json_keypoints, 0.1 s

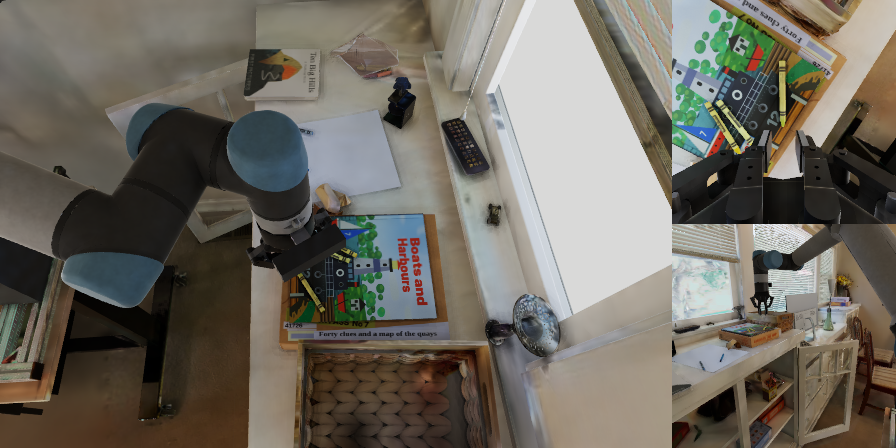R 741 -156 167, 0 1 -100, -88 -48 0, 23. Camera 796 -423 800, 2 45 -89, 100 -6 -1
{"arm": {"points": [740.9, -157.1, 287.0, 759.9, -146.1, 167.0, 722.3, -166.7, 166.9]}}

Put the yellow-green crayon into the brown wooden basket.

{"arm": {"points": [754.8, -179.7, 235.0, 773.8, -168.6, 115.1, 736.4, -189.5, 114.9]}}
